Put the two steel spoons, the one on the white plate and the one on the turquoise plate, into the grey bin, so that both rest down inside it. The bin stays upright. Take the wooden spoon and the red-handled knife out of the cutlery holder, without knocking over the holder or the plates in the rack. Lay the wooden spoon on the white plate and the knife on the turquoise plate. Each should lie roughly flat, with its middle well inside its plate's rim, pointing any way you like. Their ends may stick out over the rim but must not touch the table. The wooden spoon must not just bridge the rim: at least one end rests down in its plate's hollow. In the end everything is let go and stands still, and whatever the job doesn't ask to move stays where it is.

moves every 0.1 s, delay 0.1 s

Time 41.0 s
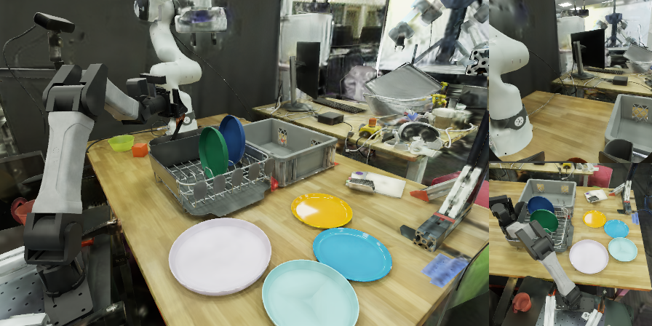C526 R436564508546499589588506454065

R504529502493498500500
R503521501494499500500
R500508500
R499498500
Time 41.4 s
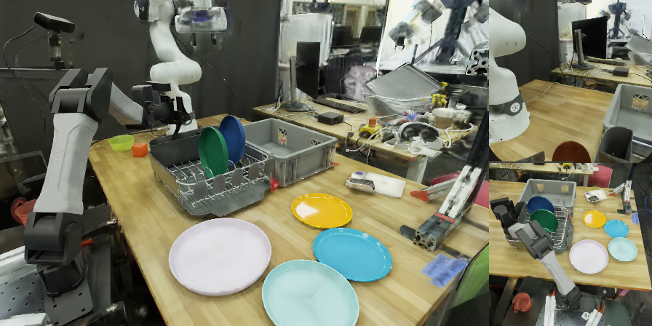C526 R438573509545506589589503454065

R499494501
R499494501
R499494500
R499495500
R499496500
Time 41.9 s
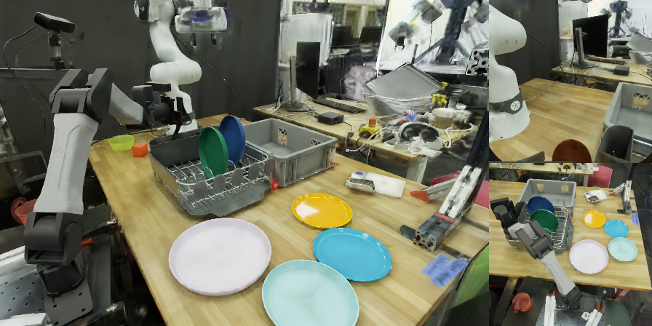C526 R438573509545506589589503455065

R499496500
R499496500
R500496500
R500496500
R500496500
R500496500
R501496500
R501496500
R500497500
R500497500
R500498500
R500498500501500500460
R500498500501500500460
R500498500501500500460
R500498500501500500463
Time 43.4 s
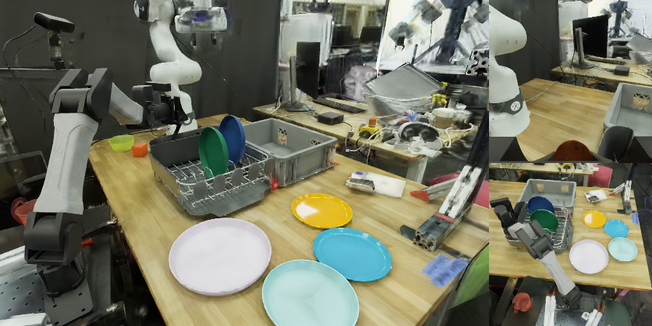C526 R438573509545506589589503455038

R500498500501500500463
R500498500501500500463
R500498500
hold
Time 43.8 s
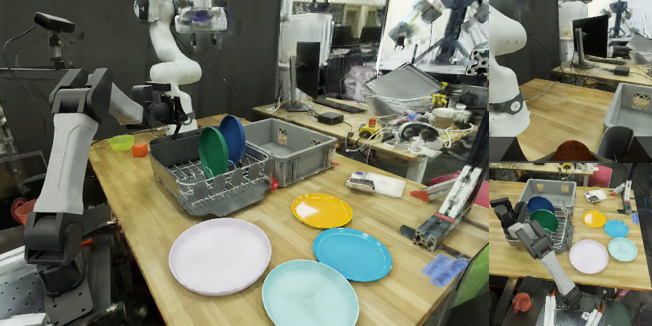C526 R438573509545506589589503455038

hold
hold
hold
hold
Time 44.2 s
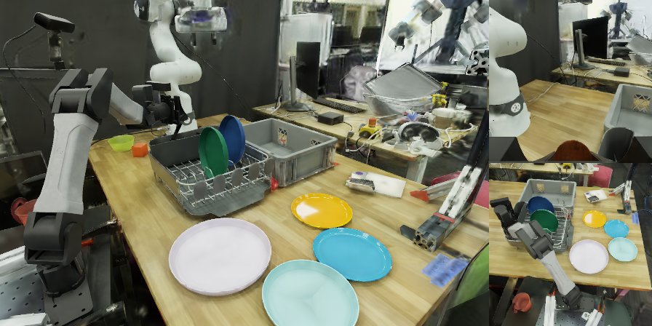C526 R438572509545505589589503455038

hold
R504491506
R507481512
R511468520
R516468524
R518479524493500500490
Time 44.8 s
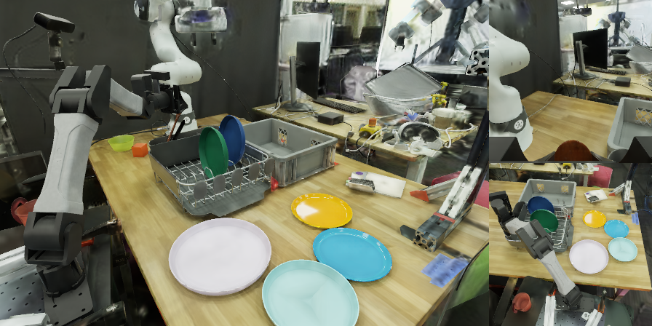C526 R439558513545498589589506455038

R517495524488499501490
R505505505481498504490
R493507485477497507490
R490514456473499511490
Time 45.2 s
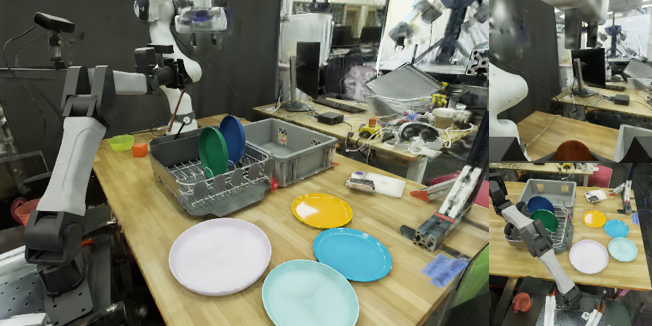C526 R444541518546498589589505454038

R490506434473501513490
R501499414478505515490
R512500406482508515490
R523515403482510516490
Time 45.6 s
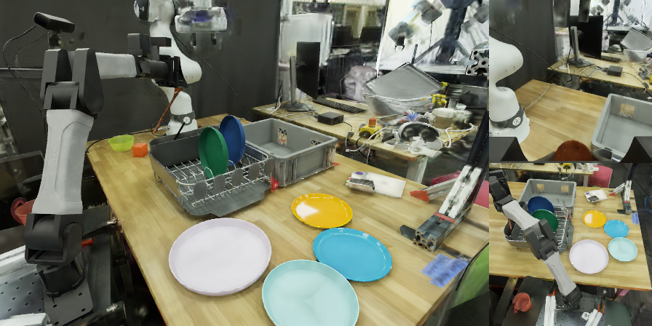C526 R442539497547521586587505451038

R531532405479512517490
R532546407477512517490
R527550408477511518490
R523551408478510518490
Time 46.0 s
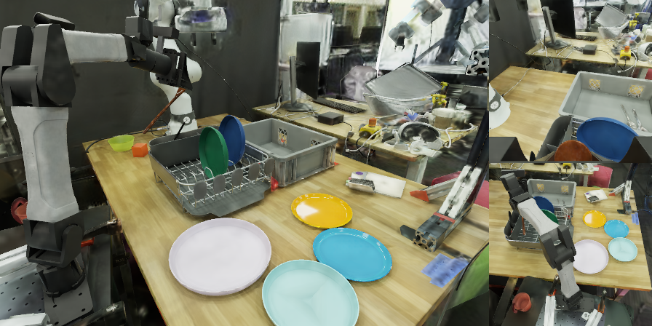C526 R453541473554536576580507440038

R523548409480510517490
R525549412481509516490
R525552415482509516490
R526558420483508515490
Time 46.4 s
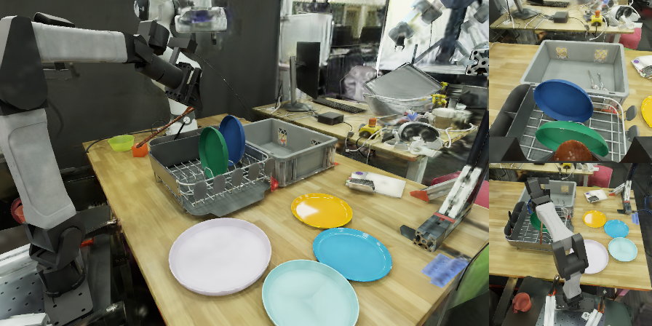C526 R465551446558554562570506429038

R526563423484507514490
R527565427485505513490
R528563431486504512490
R529559436488503510490
